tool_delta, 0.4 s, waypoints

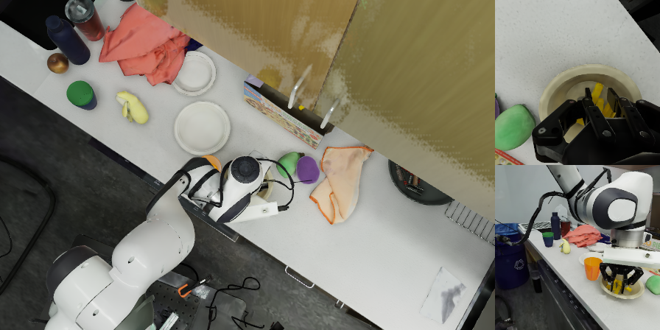R -8 1432 208, -1 100 -1, -98 -1 -18, 31. Camera 1460, 0 98 20, 100 0 0

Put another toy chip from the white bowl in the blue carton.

R496499510500500500499
